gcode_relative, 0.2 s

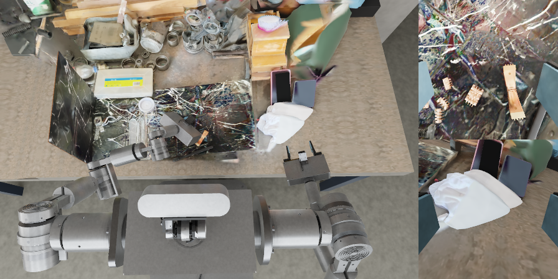R 312 -409 137, 93 1 -37, 13 -95 29, 82. L 432 19 97, 43 -41 -80, -68 -74 2, 82. Camera -8 -44 1207, 32 0 -95, -2 -100 0

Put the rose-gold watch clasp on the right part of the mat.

T2 G91 G1 X-7.4 Y-11.3 Z-24.7 A-1.0 B-2.4 C3.0 S82.0
